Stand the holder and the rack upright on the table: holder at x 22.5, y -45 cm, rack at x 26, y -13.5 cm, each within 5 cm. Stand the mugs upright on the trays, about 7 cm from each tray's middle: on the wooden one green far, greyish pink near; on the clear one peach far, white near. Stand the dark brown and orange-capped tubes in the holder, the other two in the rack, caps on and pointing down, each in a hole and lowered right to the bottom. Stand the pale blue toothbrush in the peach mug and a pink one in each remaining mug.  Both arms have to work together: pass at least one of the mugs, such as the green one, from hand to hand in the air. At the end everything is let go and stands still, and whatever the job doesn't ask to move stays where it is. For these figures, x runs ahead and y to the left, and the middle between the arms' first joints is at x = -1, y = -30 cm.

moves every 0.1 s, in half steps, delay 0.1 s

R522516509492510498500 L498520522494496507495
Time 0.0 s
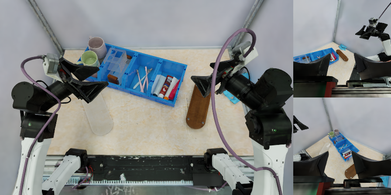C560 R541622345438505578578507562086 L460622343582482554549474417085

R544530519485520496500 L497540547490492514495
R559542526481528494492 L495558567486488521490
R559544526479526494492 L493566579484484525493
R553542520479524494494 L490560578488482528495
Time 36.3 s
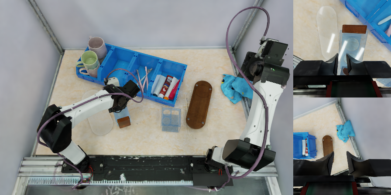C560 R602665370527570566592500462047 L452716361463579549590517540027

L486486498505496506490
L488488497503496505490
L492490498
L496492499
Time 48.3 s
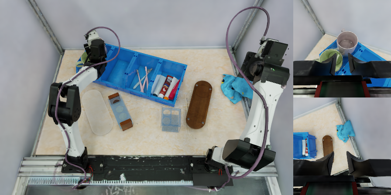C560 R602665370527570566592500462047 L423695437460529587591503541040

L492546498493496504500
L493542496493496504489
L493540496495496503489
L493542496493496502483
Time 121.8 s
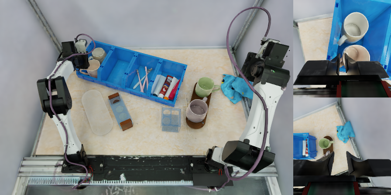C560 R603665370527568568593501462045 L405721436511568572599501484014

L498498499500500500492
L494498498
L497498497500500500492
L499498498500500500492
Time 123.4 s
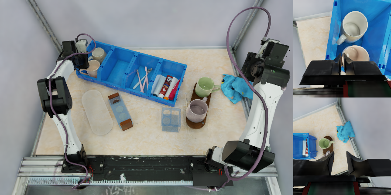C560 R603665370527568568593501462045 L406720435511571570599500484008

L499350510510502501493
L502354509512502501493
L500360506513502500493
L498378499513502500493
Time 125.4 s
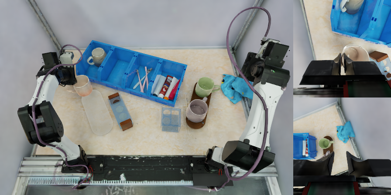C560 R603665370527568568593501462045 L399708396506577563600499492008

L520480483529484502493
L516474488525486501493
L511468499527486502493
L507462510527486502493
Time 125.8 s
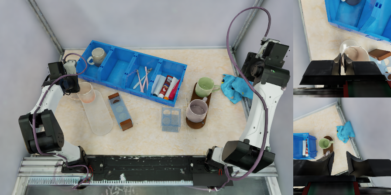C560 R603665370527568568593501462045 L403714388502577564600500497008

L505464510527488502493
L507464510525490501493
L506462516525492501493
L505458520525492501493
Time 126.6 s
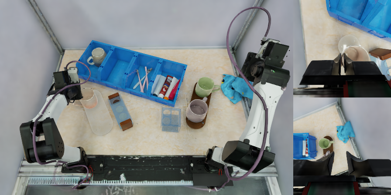C560 R603665370527568568593501462045 L405719382496576565600501505008

L505454526523496500493
L502452530523498500493
L501448534523498500493
L500448535523500500493
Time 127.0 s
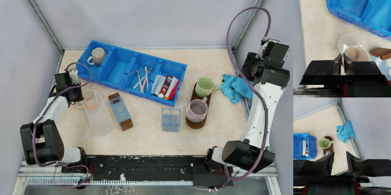C560 R603665370527568568593501462045 L405719380495576565600501507008

L501448534523500500493
L501448534523500500493
L501452532521500500493
L502462528517500499493
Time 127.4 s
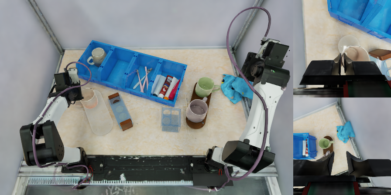C560 R603665370527568568593501462045 L405717382494573568600501507007

L503474520511500499493
L502484513
L502486509
L500488508
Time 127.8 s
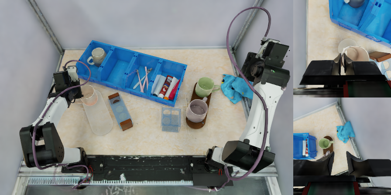C560 R603665370527568568593501462045 L405714384494570571600501508007

L500492506
hold
L501504498
L501506496
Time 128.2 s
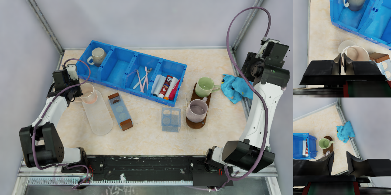C560 R603665370527568568593501462045 L405713385494568573600501507007

L501506496
L501506496
L501504498
L501504498
L501506498
L501504498
L499504498
L499504498
L499504498
L504520495494500500493
L504534493492500500493
L502536492492500500493
L503544490490500499493
L503550488490500499493
L503546488492500500493
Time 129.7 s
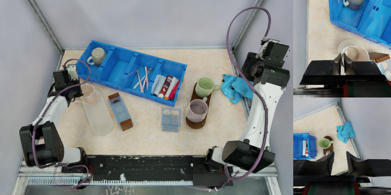C560 R603665370527568568593501462045 L405714385495569572600500507007

L503546488492500500493
L502544492
L502544494
L502546492
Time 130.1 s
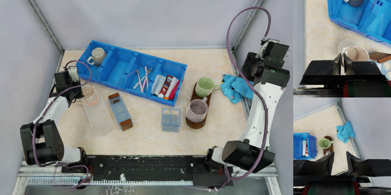C560 R603665370527568568593501462045 L405717385495570571600500507007

L503546490
L502544492
L502538492
L502532492
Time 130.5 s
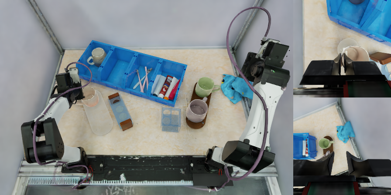C560 R603665370527568568593501462045 L405720385495571571600500507007

L502528492
L502526492
L503526490
L503528490
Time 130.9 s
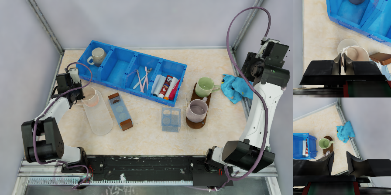C560 R603665370527568568593501462045 L405720385495570571600500507007

L501526490
L500518492
L501516490
L500516487
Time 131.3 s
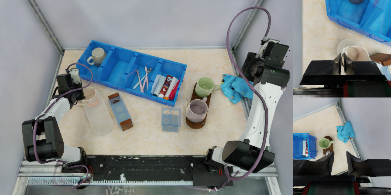C560 R603665370527568568593501462045 L406721385495570572600500507007

L500516487494500500493
L500516487494500500493
L501512490
L502506492496500499493
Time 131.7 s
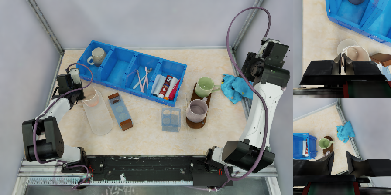C560 R603665370527568568593501462045 L406721385495569572600500507007

L502504494
L501502496
L501502496498500499528
L501502496498500499528
L501502496498500499525
L502504494
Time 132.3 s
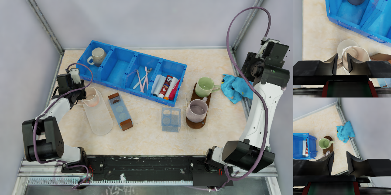C560 R603665370527568568593501462045 L406721386495569572600500507033

L502504492
L502504492
L500504494
L499476496
L498446499
L498418499
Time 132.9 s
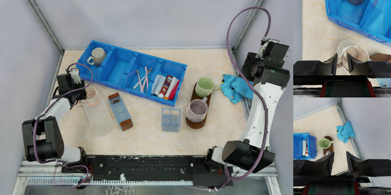C560 R603665370527568568593501462045 L406722385495570571600500507034

L498386508
L501386511506502502500
L504400507502504499500
L512434531503510497500
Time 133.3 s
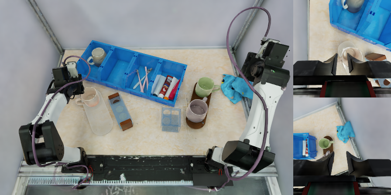C560 R603665370527568568593501462045 L406709387495569572600500507034

L520456554504516495500
L525470578506522493500
L523484565504520495500
L525478570508522494493
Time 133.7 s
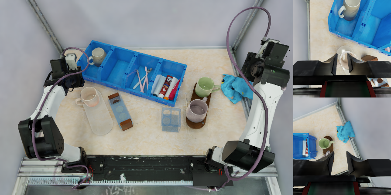C560 R603665370527568568593501462045 L408704395501569572600496502034

L525466578512524495493
L528456598516528494495
L522462581516524496500
L524468580516524496500
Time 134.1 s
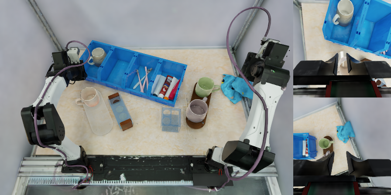C560 R603665370527568568593501462045 L411704405511568573599492493028

L526470583516524496500
L528466602518528495500
L524470582518524497500
L524476580518524497500
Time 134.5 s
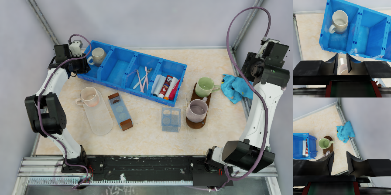C560 R603665370527568568593501462045 L414704417520565573598488485028

L526478581518526495500
L529476600521528494500
L524478580518524497500
L526484576516524496500
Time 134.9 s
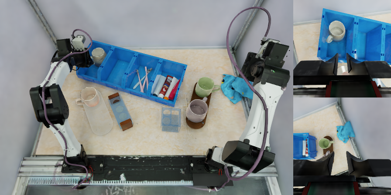C560 R603665370527568568593501462045 L417705428529561574596485476028

L528484577516526494500
L529482588517526492500
L525492572512524493500
L524496555509522496500
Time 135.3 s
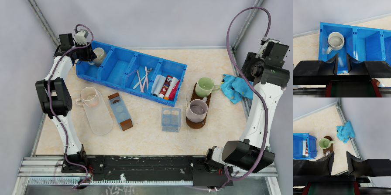C560 R603665370527568568593501462045 L419706440537556574593483467028

L524492540507520496500
L521486535509518498500
L518486530507516498500
L514490525506514500500
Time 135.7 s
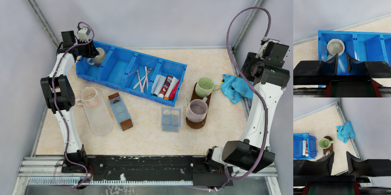C560 R603665370527568568593501462045 L422707447543553573590481461028

L513492520504514499500
L511492518504512499500
L511492518504512499500
L511492518504512499500
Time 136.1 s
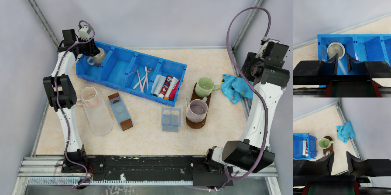C560 R603665370527568568593501462045 L423708451546552572588480458028

L511490514504510499500
L508490507504510501500
L508490500504508501500
L508486502504508501500
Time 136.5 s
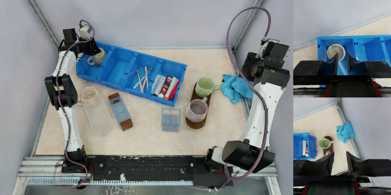C560 R603665370527568568593501462045 L423709453548551571587479456028

L506486502504506501500
L506486502506506502500
L504488501504506501500
L504492501
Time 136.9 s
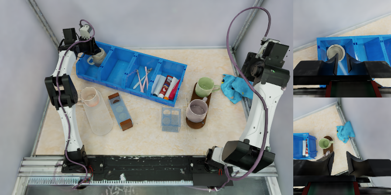C560 R603665370527568568593501462045 L424708453549551571587480455028

L502492501
hold
L501506498
L498506499
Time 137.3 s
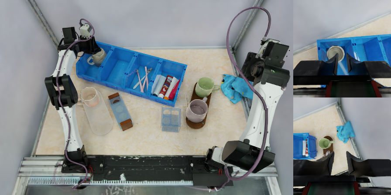C560 R603665370527568568593501462045 L424706453550550571586481453028

L498506499
L500504500
hold
hold
hold
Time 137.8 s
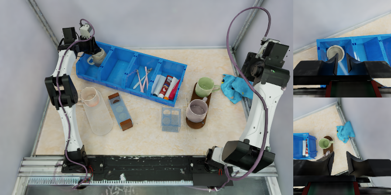C560 R603665370527568568593501462045 L424707453550550570586481453028

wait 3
L510518509
L522534519502498501500
L520534518
L520538523
L515534521504496501500
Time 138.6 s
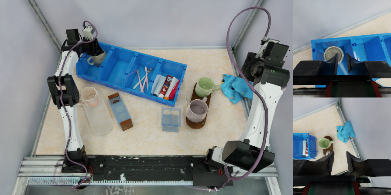C560 R603665370527568568593501462045 L428711454552551569585480451028

L506534523506492502500
L499530518504492501500
L497532512502492501500
L493530508502492501500
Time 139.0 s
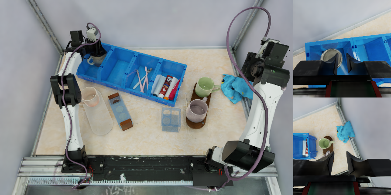C560 R603665370527568568593501462045 L430714456552550569585481450028

L494532505500492500500
L494532505500492500500
L496526505502494501500
L494526505502494501500
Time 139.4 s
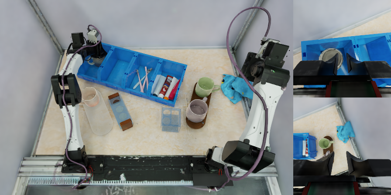C560 R603665370527568568593501462045 L431718456552550570585481450028

L495526503501494502500
L495522503499494502500
L494516505499494502500
L493512504502494501495
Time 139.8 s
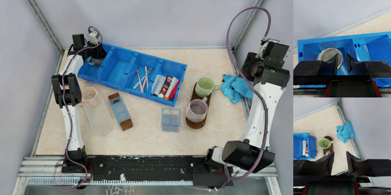C560 R603665370527568568593501462045 L431720456552549570585481450028

L493512504501494502495
L493512504499494502494
L493512504499494502500
L493512502500494500491
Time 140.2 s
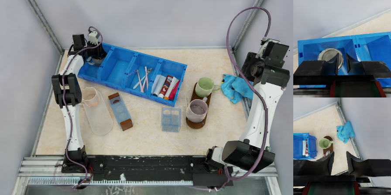C560 R603665370527568568593501462045 L431720456552549570585482451023

L496512501500494500493
L496510499498496499489
L498510493494498498493
L499510489492500500491
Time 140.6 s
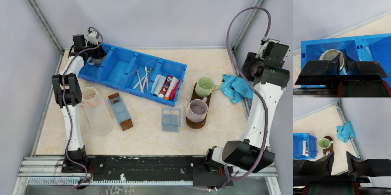C560 R603665370527568568593501462045 L430720458550547573586483452014

L499508489492500500492
L501510490494500500487
L499510489494500500487
L499510489494500500487
L499510489494500500490
L499510489494500500490
L499510489494500500490
L499510489494500500490
L501508490494500500490
L499510489494500500490
L499510489494500500490
L499510489494500500490
L499510489494500500490
L501510490494500500490
L498500493494484500490
L495490496494468500490
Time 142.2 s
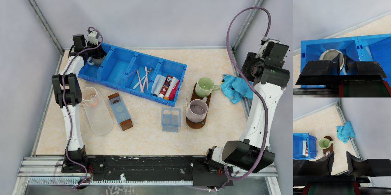C560 R603665370527568568593501462045 L430720458549547573586483452013

L494478498494458500490
L494464500496454501488
L495440496498468499489
L494414492500480500489
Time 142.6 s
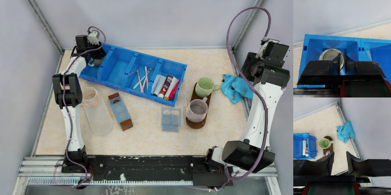C560 R603665370527568568593501462045 L429721457536551578593482469011

L491386487504490499490
L488358484508494500490
L490358493513498500491
L488336492521498500492
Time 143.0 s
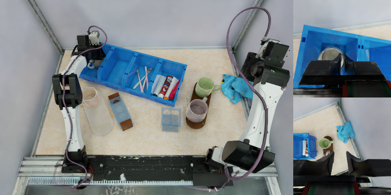C560 R603665370527568568593501462045 L429721453531559575595480477008

L491340504529500500493
L493340510533502501493
L494342521537502501493
L495348526539502501493
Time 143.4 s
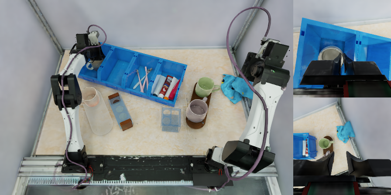C560 R603665370527568568593501462045 L429719449531563571595478479007

L494352527539502501493
L493350529541502502493
L493354529539502501493
L490346514537502501493
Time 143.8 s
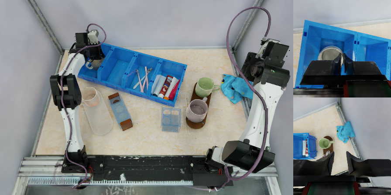C560 R603665370527568568593501462045 L429715449531562572595478478007

L482354491531502501493
L475378465521502500493
L469416443512502501493
L468460426
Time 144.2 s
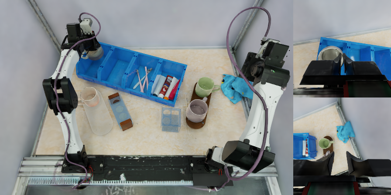C560 R603665370527568568593501462045 L427691448530549582595482476007

L473500429493504502493
L475520430491506502493
L474526426491506502493
L471528412491506502493
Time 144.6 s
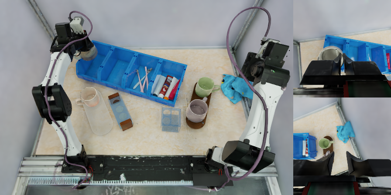C560 R603665370527568568593501462045 L422683437529548583596482477007

L468520411496506501493
L467514413499506502493
L468516416501508502493
L480522440499508502493
